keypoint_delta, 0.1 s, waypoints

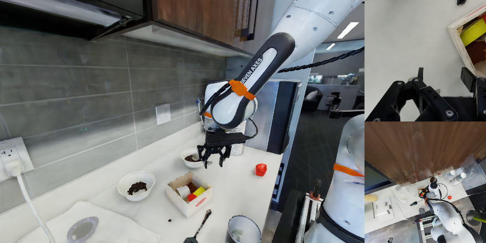R 127 371 536, 1 100 0, -99 1 -13, 60. Camera 485, 0 30 95, 100 2 0

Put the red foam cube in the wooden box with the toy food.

R597500525493501477502500523
